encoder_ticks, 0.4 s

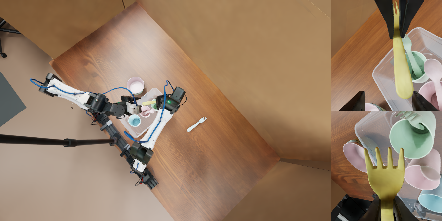R joints 21 110 107 -79 -33 48, 335 -29 212, -8 56 -83, -48 -75 -46, 12. L joints -61 67 55 -32 -39 8, 249 29 244, 82 -18 -55, -49 -71 -50, 44. Camera 204 -263 1168, 14 17 -98, 77 -64 0
2283,3302,3267,1155,1676,2598,12,1360,2807,2677,1685,1609,2136,44

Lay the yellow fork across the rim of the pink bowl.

2296,3301,3289,1160,1663,2625,0,1360,2807,2677,1685,1609,2136,45
